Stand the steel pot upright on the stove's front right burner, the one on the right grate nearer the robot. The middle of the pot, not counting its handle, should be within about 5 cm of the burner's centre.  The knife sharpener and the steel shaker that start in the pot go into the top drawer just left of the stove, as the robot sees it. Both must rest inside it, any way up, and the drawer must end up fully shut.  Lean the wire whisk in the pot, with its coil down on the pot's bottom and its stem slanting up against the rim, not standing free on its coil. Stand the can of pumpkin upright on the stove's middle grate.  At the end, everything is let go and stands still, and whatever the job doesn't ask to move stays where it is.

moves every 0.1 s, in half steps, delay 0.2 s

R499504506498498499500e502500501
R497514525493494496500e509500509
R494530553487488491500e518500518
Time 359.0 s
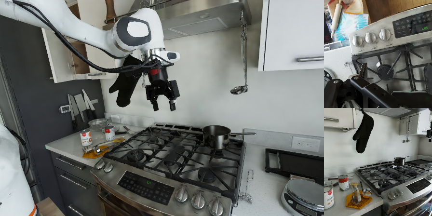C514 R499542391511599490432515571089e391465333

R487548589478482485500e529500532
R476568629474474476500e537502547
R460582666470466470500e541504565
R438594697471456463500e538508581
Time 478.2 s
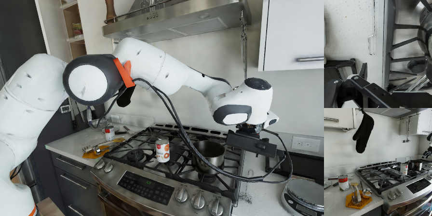C514 R581595400515589542416489553087e458504349

R519590507499498506474
R526594511500498504476
R531598513498498504460
R535598515498498504467
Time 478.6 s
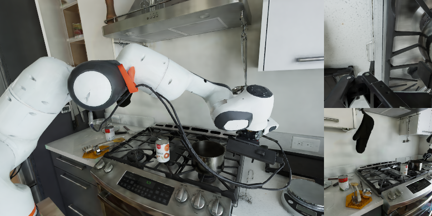C514 R581606400512590542417486553053e461511350

R537596516499498502475
R539596517497496501479
R539590515496498498489
R538580514
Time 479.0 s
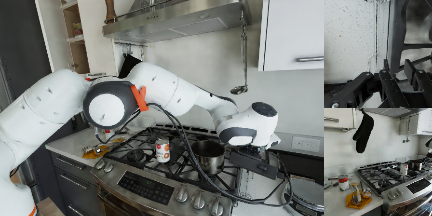C514 R583618402509590543417483553023e466520350

R534564512496498498500
R529552510
R525542508
R523536507495498497500
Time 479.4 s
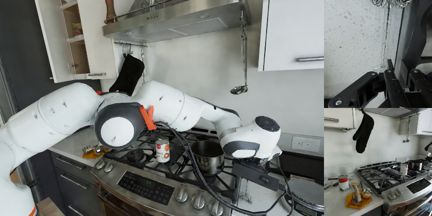C514 R585628403508589544417482552018e469532351

R519532507495500497500
R517524506495500497500
R513524506495500497500
R511524505495500497500
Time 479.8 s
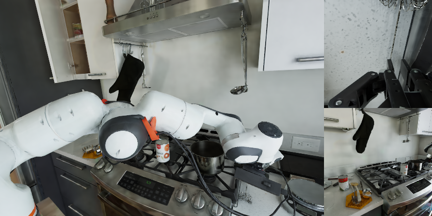C514 R587633403508589544416482551018e470539352

R509526504493500496500
R507524504493500496500
R507520504495500497500
R510514503495500497500
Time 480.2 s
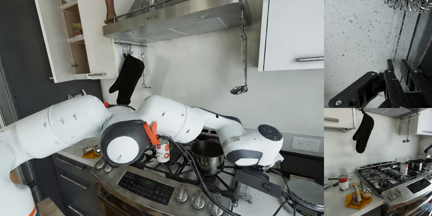C514 R587635404508589544416482551018e470541352

R510510503495500497500
R510508503495500497500
R508508502495500497500
R505508503
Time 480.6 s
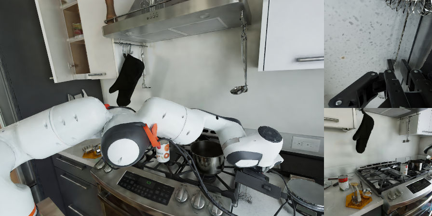C514 R588636404508589544416483551018e470543352

R504508502
R500508500
R498508499
R497508496
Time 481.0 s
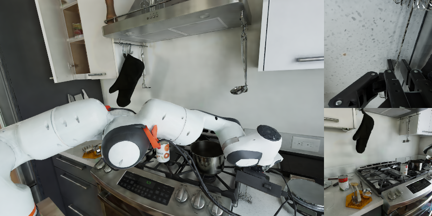C514 R589636404509590543415484551018e470544353

R497508496
R497508496
R497508496
R497508496
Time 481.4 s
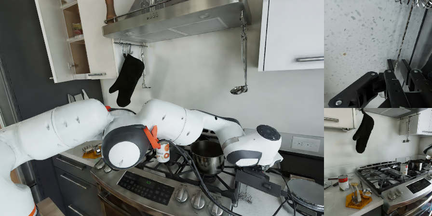C514 R589636404509590543416484552018e470544353

R497508496
R497508496497500501482
R497508496497500501482
R497506496497500501484
R496504500499500502495
R495504502
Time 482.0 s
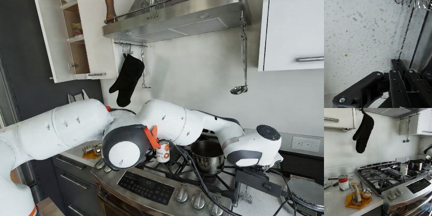C514 R589636404509590542416485552002e470544353

R495504502
R495504502
R495504502
R495504502
R495504502
R495504502
R495486502
R495468502
R492432498
R489398495
R487352491503498499499
R480320486505496498499
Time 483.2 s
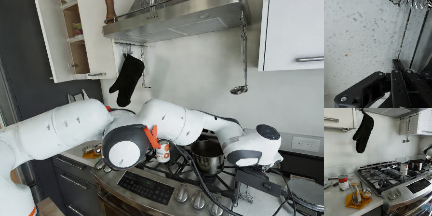C514 R589634404510590542416485552002e469541353

R474348485504496500499
R465346480512490499499
R460344482518484495499
R449336495529474490499
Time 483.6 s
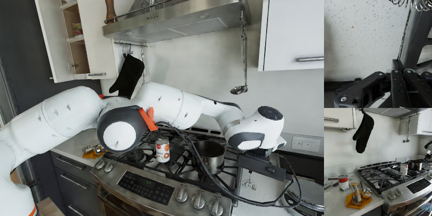C514 R591613402512590543415487551002e468528350

R450366502527476491499
R438362512529472487499
R419376542532468485499
R397380572537464480499
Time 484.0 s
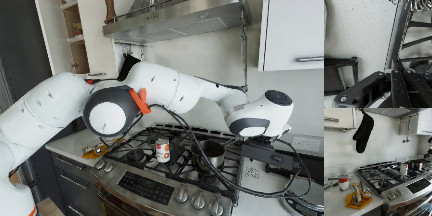C514 R589599401512585552411485544002e465517346

R410406560529472483499
R411424558522476482499
R413438558520480483499
R412442566522480482499
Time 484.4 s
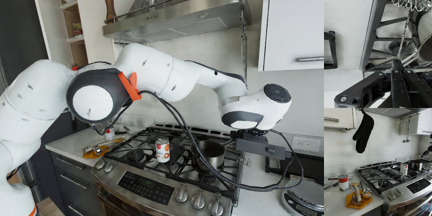C514 R580588410508576565406485529002e461508343

R429450549517484484499
R427450549518484482499
R425448552519484480499
R418444562521482479499
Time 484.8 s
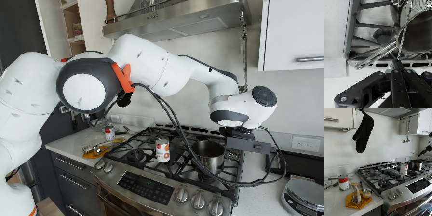C514 R570585420505568573403487519002e458502342

R430450546515486483499
R430450546513486482499
R433452545513488482499
R433452545514488480499
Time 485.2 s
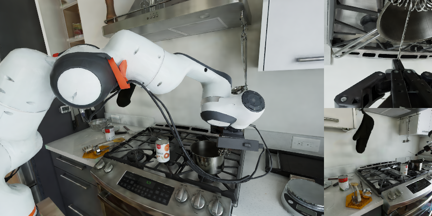C514 R562582429503561579401490511002e456499341

R436456540513488482499
R446460527511490483499
R454462522508492484499
R459462515507494486499
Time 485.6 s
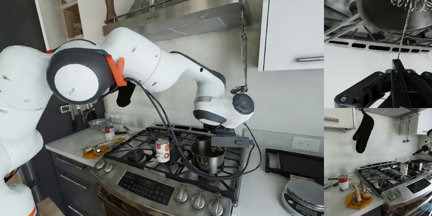C514 R557580435501556583400492506002e454497341

R462462514507494486499
R464464514504496487499
R465464512504496487499
R465466512504496487499
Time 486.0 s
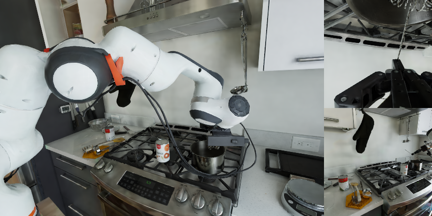C514 R554579438500554584400494503002e454496340

R465466512504496487499
R470466507504496488499
R474468503504498488499
R478468500501498489499
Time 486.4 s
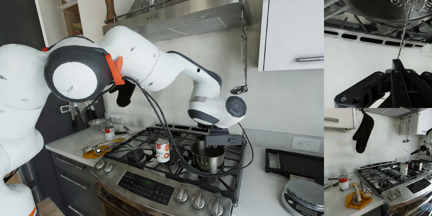C514 R552578440499552585400495501002e453496340

R479470498501498489499
R479470498501500489499
R479470498501500489499
R479474496500500491499
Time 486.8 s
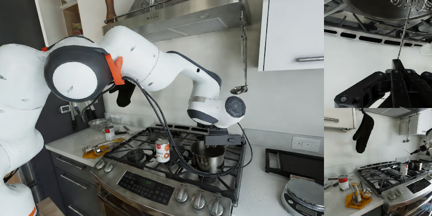C514 R552578441499551586400496501002e453495340

R480482495498498495499
R487492496
R492500498
R499506502
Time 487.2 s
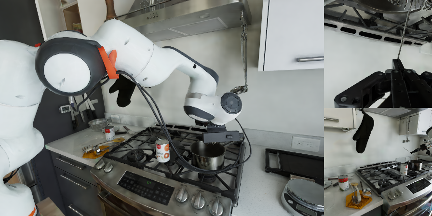C514 R549574440501551586400500500002e450492340

R504506502
R505504503
R507502504
R507502504
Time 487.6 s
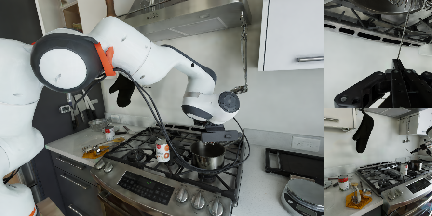C514 R548574440500552585400500500002e449491340

R507502504
R507502504
R507500504
R507500504
R507498504
R505498503
R503498504
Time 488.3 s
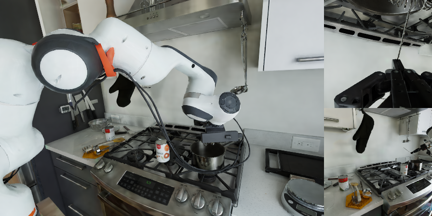C514 R549575440500552586400500501002e450491340

R500498504
R498498504
R496500503
hold
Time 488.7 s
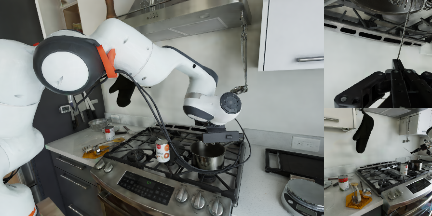C514 R549574440501551586400500501002e450492340

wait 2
R498518499
R498536495
R499564493
R499588488
R503586486
R504586484
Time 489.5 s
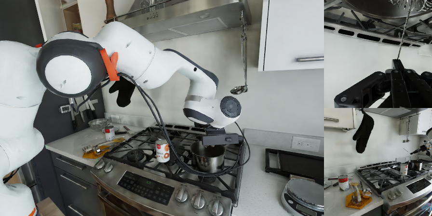C514 R548582440499551586400500499002e453495339

R504576487
R506564487
R506552487
R508544488
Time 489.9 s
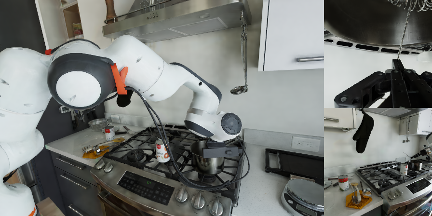C514 R548594438499551586400499499002e456500338

R509534487
R510524489
R510520489
R510518489
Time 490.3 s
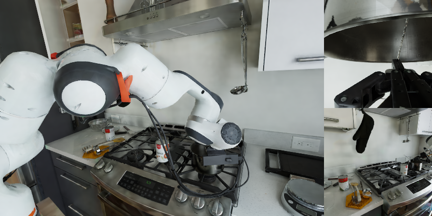C514 R548599437499551586400499499002e458502338

R510518489
R508520488
R508520488
R508516488
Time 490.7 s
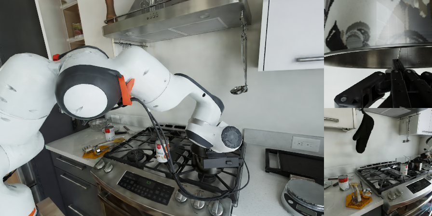C514 R548601437499551586400499499002e459503338

R509512491
R509506491
R508502493
R508500493
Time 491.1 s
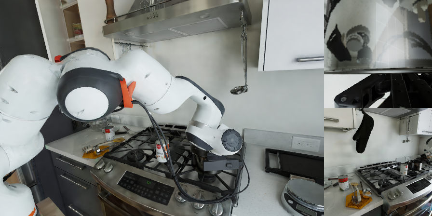C514 R548603436499551586400499499002e459504338

R508500493
R505502494
R503500495
hold
